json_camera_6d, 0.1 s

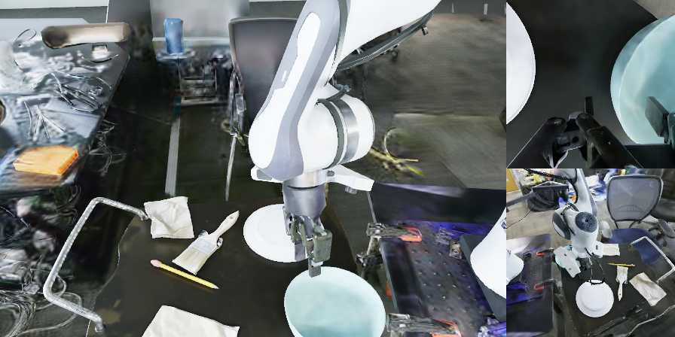R 101 177 713, 9 94 32, 35 28 -90, 55. Camera 633, 0 -82 -57
{"arm": {"position": [0.101, 0.177, 0.713], "rotation": [0.934, -0.189, 0.302, 0.346, 0.277, -0.897], "gripper": 0.055}}

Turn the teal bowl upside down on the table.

{"arm": {"position": [0.108, 0.220, 0.733], "rotation": [0.932, -0.207, 0.298, 0.348, 0.278, -0.896], "gripper": 0.037}}
